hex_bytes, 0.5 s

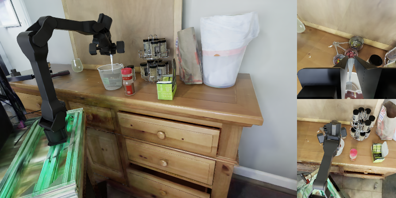R -231 168 944, 1 61 80, 100 1 -1, 9. Camera 344, -3 45 89, 100 8 0

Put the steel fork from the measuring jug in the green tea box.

C2683C50A7A08EE845FFF
